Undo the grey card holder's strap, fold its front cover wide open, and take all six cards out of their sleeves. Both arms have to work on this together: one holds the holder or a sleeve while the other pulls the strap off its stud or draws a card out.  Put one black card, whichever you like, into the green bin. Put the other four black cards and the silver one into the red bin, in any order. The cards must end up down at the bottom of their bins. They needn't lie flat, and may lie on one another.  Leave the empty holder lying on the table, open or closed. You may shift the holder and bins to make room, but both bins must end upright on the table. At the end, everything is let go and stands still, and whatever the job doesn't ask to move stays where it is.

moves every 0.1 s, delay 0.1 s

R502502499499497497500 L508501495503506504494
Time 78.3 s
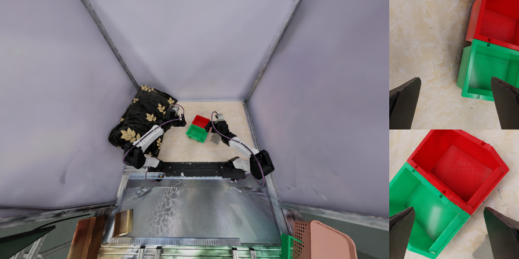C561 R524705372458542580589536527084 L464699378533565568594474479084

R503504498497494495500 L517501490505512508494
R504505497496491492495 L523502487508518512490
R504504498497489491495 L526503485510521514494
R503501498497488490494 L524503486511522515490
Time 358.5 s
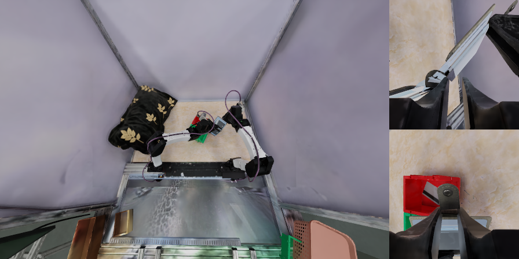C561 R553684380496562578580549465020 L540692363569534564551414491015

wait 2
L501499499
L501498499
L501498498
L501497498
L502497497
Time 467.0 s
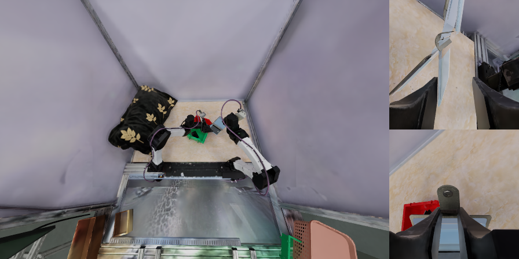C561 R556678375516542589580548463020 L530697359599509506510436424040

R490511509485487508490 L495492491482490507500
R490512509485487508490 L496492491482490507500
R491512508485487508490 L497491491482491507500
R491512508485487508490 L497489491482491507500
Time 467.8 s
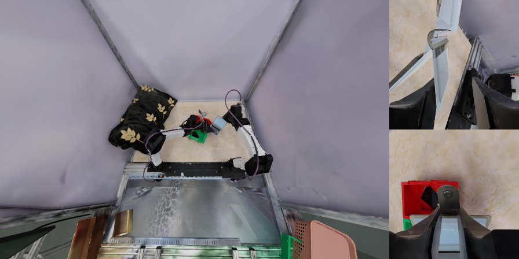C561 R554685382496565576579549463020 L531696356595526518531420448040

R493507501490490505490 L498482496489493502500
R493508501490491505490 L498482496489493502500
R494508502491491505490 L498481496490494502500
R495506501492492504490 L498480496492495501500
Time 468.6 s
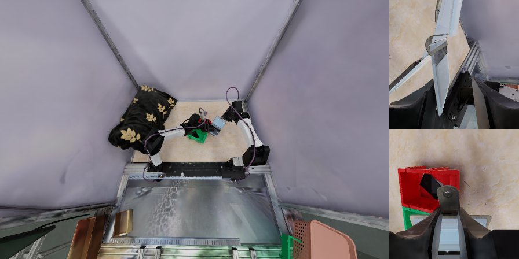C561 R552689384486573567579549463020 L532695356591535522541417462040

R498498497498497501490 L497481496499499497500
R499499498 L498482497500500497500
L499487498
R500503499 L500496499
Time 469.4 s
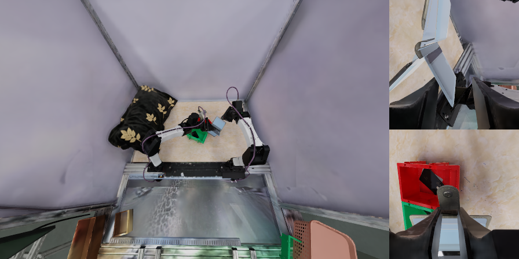C561 R552689383484574565580549465020 L531690355592532523539416463040

L500503500
L500503500
L500503500
L500503500
L500503500
L500503501
L500503501
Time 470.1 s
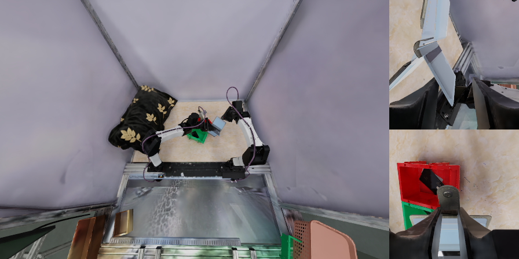C561 R552689383484574565580549465020 L531690355592532522538415463040

L504498500
L507492500
L510487501
L513485502
L513488504
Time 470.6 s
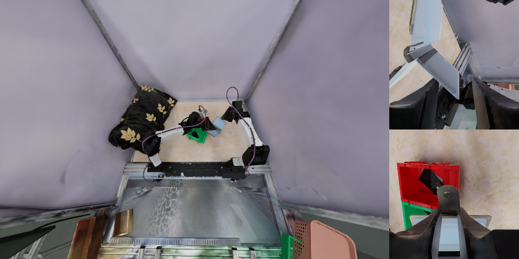C561 R552689383484574565580549465020 L533685355593531521537415462040

L513493506
L512497509497498503500
L512499511497497503500
L511500514495496503500
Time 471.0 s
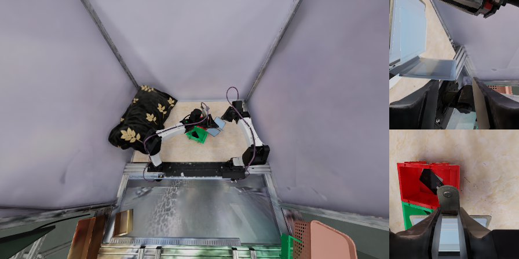C561 R552689383484574565580549465020 L537680358593531521537415461040

L511502516494495504500
L509504519493494505492
L507507521492493505492
L503511521491493505488
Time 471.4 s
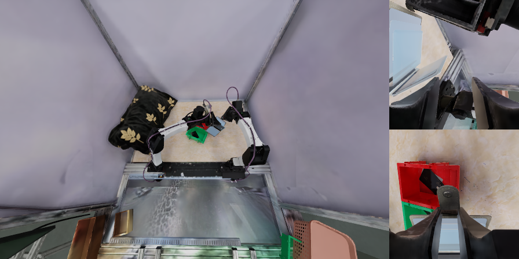C561 R552688383484574565580549465020 L541678361592533521538414465033

L502513519491493506494
L499513517492493505495
L498510515494494504500
L493513506496488503493
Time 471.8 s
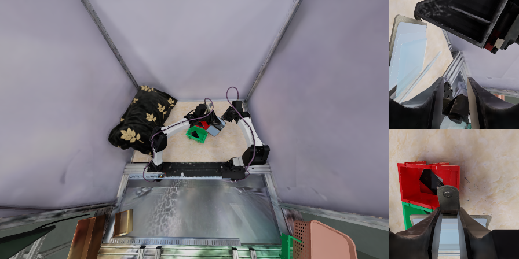C561 R552688383484574565580549465020 L542680364590537521542414472027

L491515499497481502494
L488518493497475502491
L488509489499473500495
L493491495503478497500
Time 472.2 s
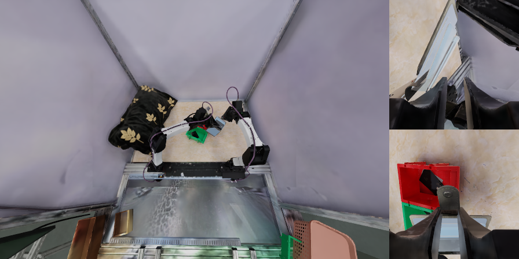C561 R552688383484574565580549465020 L539691361583546532552416485017

L494485502505477496500
L493487507505477496500
L491495504504478498500
L492496502503483498500
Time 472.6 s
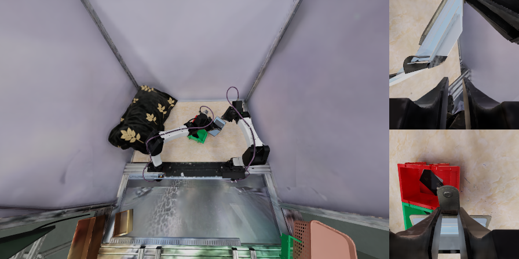C561 R552688383484574565580549465020 L539690359577545546554416491017

L492494502503484498500
L491493504503483497500
L491494502504482498500
L492495500504482498500
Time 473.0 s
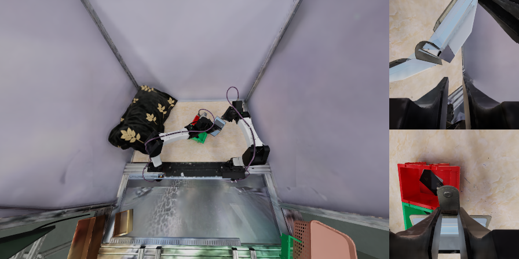C561 R552688383484574565580549465020 L538692358570546554556417497017

L492493502503485497500
L492492505503488497500
L491490508503491497500
L492489507503493497500
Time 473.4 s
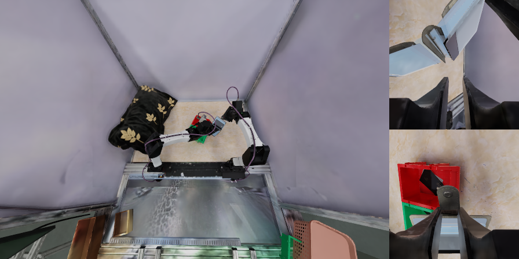C561 R552688383484574565580549465020 L538693357565546560557418501017

L493489505503495497500
L494489504503495497500
L495490503502496497500
L497493502502497497500
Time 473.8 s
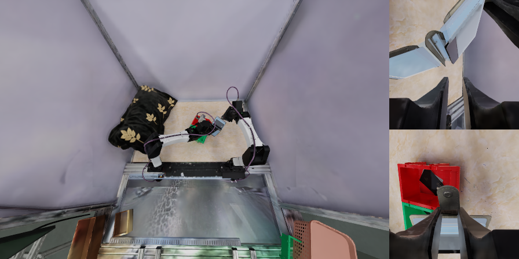C561 R552688383484574565580549465020 L536691358564543564555417501017

hold
L500503499
L501503499
L502502499
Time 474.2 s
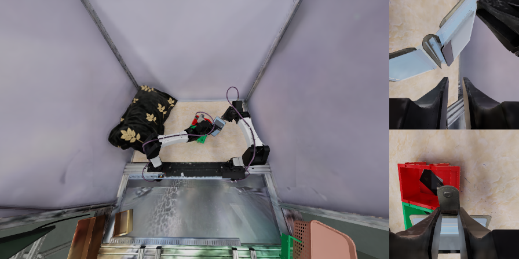C561 R552688383484574565580549465020 L536689358563541565554416501017

L501502499
L501502499
L501502499
L501502499
L501502500
L501502500
R501498498503502499490 L500504500503503500500
R501495496505503498490 L500507501506505498500
R502494495507505497490 L500509501509507497500
R504492496508506496490 L500508503512509496500
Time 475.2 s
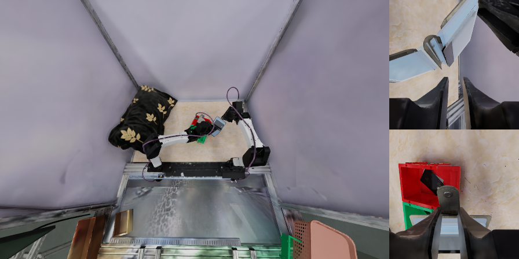C561 R552687382485572568580550465020 L536693357565540564553415498017

R503493497509507496490 L502500504514509494500
R503495497508507496490 L502496507515509493500
R504497500506506496490 L501495508512506494500
R504496501506506496490 L502496508511506495500
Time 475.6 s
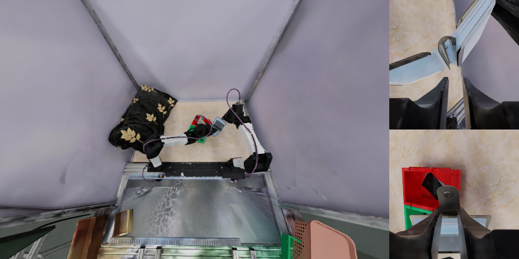C561 R552685379489567574580550466020 L536694357572530563549414485017

R504496501507507496490 L502498507510506496500
R503499500505506497490 L502502507508505498500
R503499501504505498490 L502506508505503500500
R504499504503504498490 L502507508503502501500
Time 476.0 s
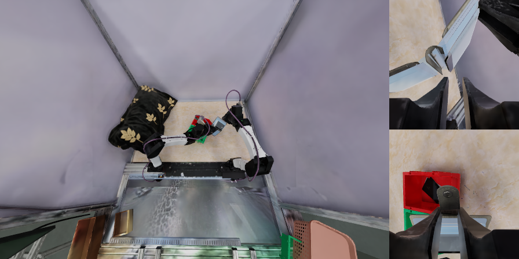C561 R553683378493563577580550466020 L537692358575522562544413477017

R503502504502503498490 L502507508502502501500
R502503503501503498490 L501507508
R502503503 L500506508
R501501503 L500504507
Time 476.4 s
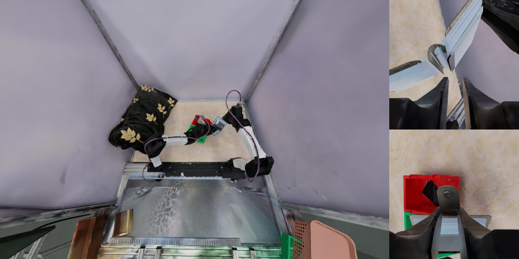C561 R553683379495562578580549466020 L537693359576522562544413477017

R501501502 L500504506
L500504506
L500504505
L501502503
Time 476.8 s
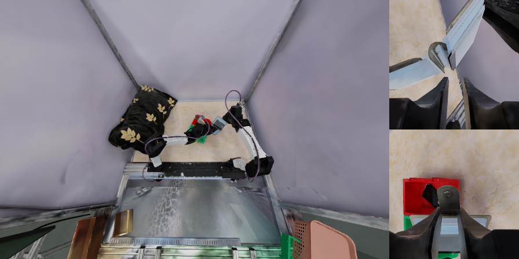C561 R553683380497562579580549465020 L537694360576522561544414476017

hold
L501497500
L501496500
L501497500
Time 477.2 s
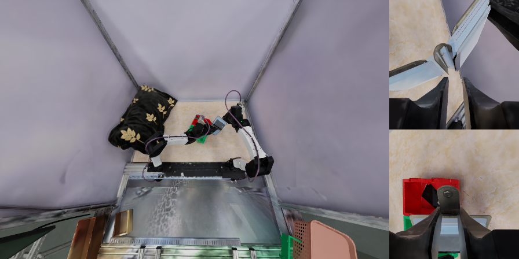C561 R553683380497562579580549465020 L537694360576522561545414475017

L501497500
L501497501
L501497501
L500498500
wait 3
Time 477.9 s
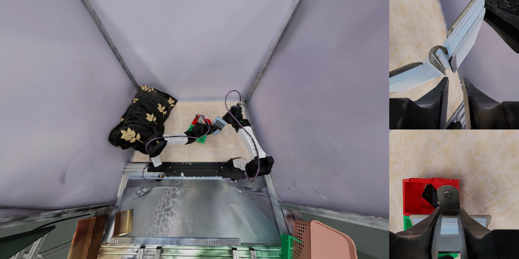C561 R553683380497562579580549465020 L537693360576521561544414475017

L500502502
L500502504
L501503505
L501503506
L502501506
L503500505
L503499503
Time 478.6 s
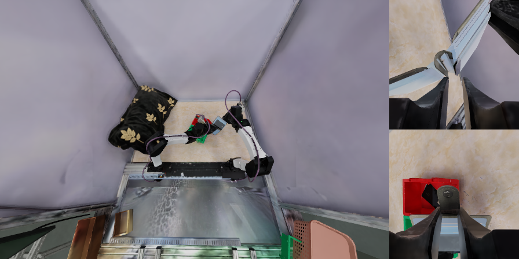C561 R553683380497562579580549465020 L537694362576521561544414475016

L502500502
hold
hold
hold
hold
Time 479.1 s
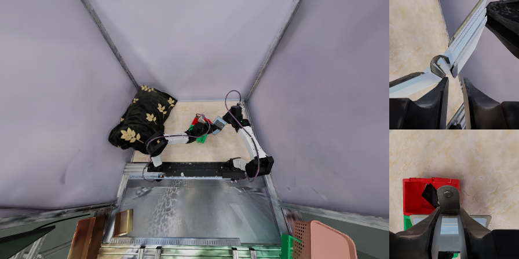C561 R553683380497562579580549465020 L538694362576521561544414475016

hold
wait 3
L500500501
L501500502
L501500503
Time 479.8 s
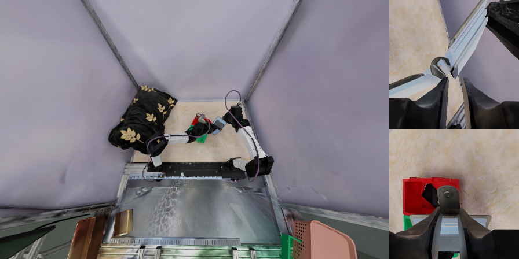C561 R553684380497562579580549465020 L538693362576521561544414475016

L501500503
L501501502
L501501501
L501503500
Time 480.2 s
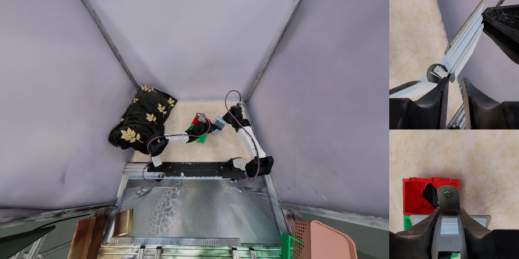C561 R553684380497562579580549465020 L539693364576520561543413475016

L500503500
L500503499
L500502499
L500503499
L500502499
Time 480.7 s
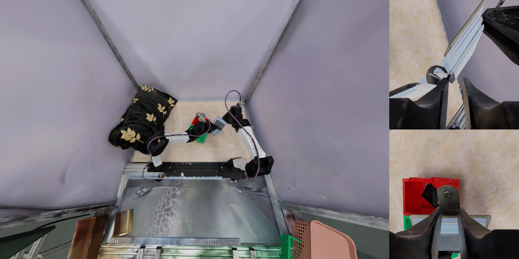C561 R553684380497562579580549465020 L539693364576520561543413475016

L500502499
L500502499
L500502499
hold
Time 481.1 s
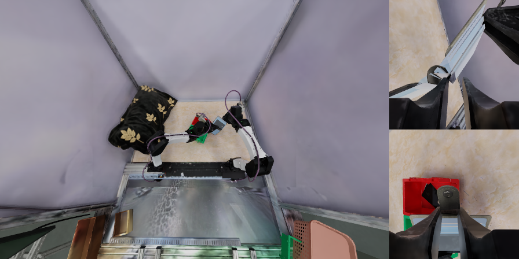C561 R553684380497562579580549465020 L539693364576521561544414475016

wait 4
L500499499
L500499498
L501498498
L500498498
L500498499
L500497500
L500497500
L500497500
L499497500
L499497500
L499497500
L500497500
L500497500
L500497500
L500497500
L500497500
L500498500501500500495
L499498500501500500495
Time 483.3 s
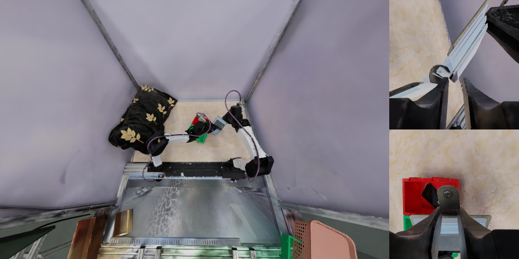C561 R553684380497562578580549465020 L539693364576522561545414476015

L499500500501500500493
L498501501
L498502500500500500495
L498501500
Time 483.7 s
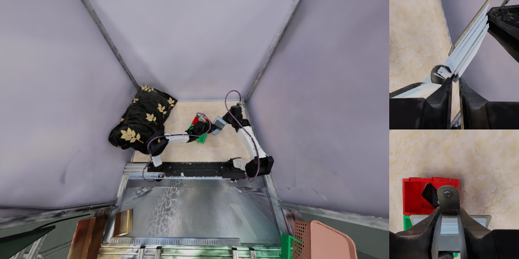C561 R553684380497562578580549465020 L538694364576523561545414476006

L498502500500500499495
L498502500500500499495
L498502499
L498502499
L498502499500500499505
L498502499
L498502499
L498503499
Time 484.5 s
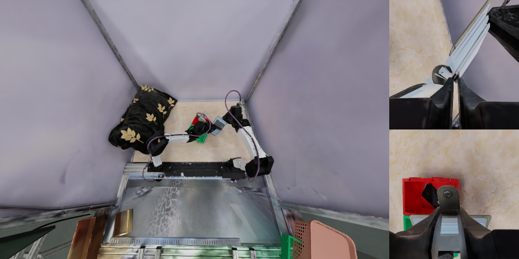C561 R553684380497562578580549465020 L538694364576522561545414475005

L498503499
L499502499
L499502500
L499502500
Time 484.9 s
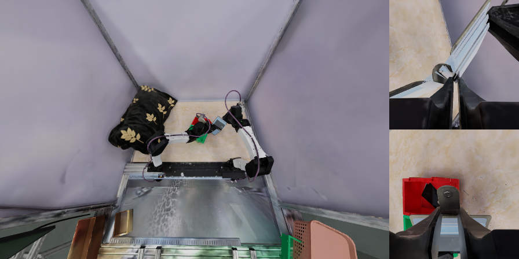C561 R553684380497562578580549465020 L538694363576521561544414475005

hold
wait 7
L499502499
L498503498
L497503498
